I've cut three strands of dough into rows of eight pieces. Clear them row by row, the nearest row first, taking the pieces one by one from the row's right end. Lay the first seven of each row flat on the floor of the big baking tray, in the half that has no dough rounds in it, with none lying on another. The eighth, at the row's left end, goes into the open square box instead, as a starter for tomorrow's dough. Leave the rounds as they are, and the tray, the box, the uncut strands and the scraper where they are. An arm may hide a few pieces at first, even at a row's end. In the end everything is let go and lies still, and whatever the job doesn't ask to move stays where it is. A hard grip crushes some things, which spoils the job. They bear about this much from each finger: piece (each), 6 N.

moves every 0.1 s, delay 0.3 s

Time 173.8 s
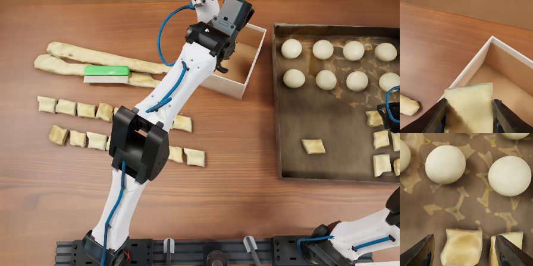C573 R625708329490577564599503512052 L503685376482571568597500526036

L505513499497502501500
L502507500
hold
L499496501
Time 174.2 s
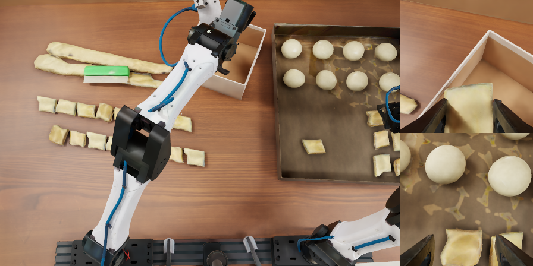C573 R625708329490577564599503512052 L504688376482572567597502524036

L499496501
L499496501
L499496501
L499497500
L498499500
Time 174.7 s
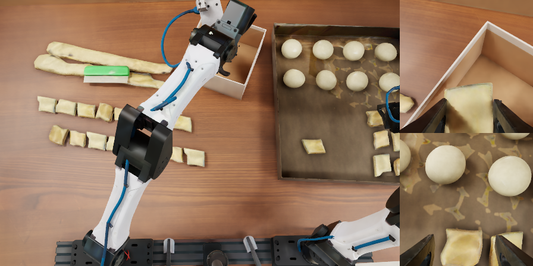C573 R625708329490577564599503512052 L505690376483573566597502523036

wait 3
L500504503
L501508506
L503516511
L503525514
L505534517499502501500
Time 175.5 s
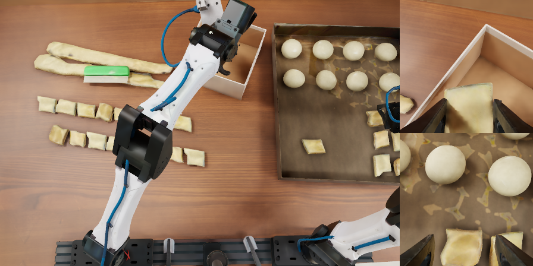C573 R625708329490577564599503512052 L505689376483573567597501523036

L506537520
L506536523500503500500
L505535525
L504532521
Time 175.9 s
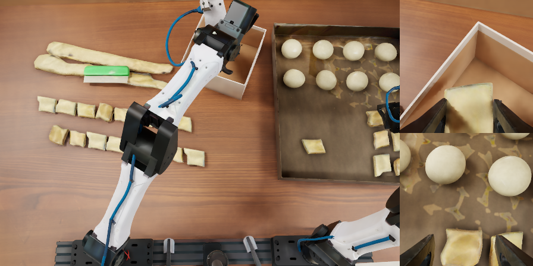C573 R625708329490577564599503512052 L508696380484573567598502522036

L503529517
L502523513
L502518512501501499500
L499519506500501500500
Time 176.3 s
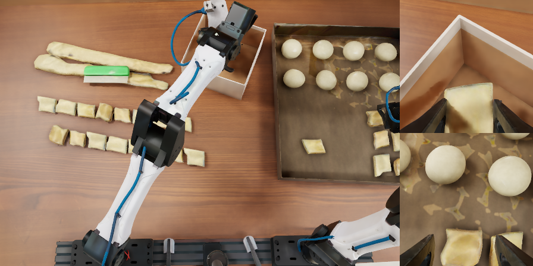C573 R625708329490577564599503512052 L510706387485572568598501520036

L496521500498501501500
L493526494494500503500
L493517494495500502500
L494509497
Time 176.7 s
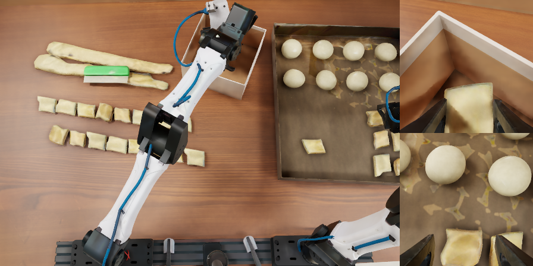C573 R625708329490577564599503512052 L511711390486571569598500519036

L495509498
L495506499
L498496503502500498500
L498496504502500498500
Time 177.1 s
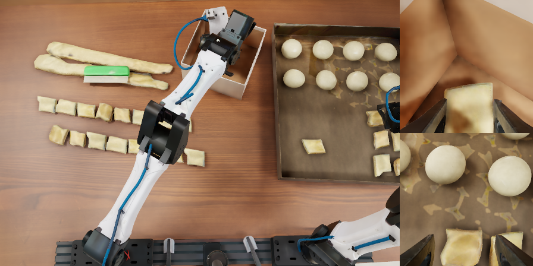C573 R625708329490577564599503512052 L510718388485574565598504519036

L497499501
L498493503502500499500
L499492504
L498492503
